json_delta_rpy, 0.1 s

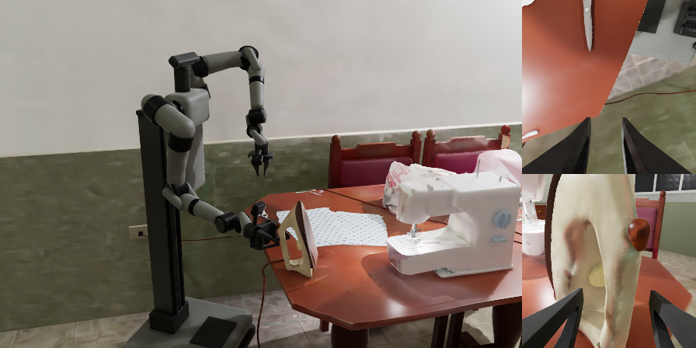R 505 -351 96, 95 -32 6, -32 -95 0, 53. L 266 126 125, 0 -1 -100, -99 -15 0, 25. Camera 905 -1661 818, -32 88 -34, 94 34 0

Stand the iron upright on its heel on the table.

{"right": {"position": {"x": -5.2, "y": 2.2, "z": 0.8}, "grip": 0.60}, "left": {"grip": 0.29}}
